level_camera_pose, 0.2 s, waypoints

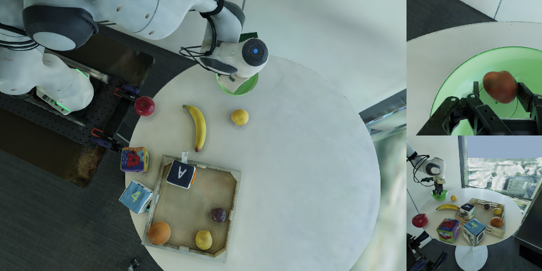R 116 943 437, -4 96 27, 100 2 9, 56. Camera 977, 0 98 21, 100 0 0
R529736359496596527600502509056

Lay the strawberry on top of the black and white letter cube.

R530737360498596527600500508055
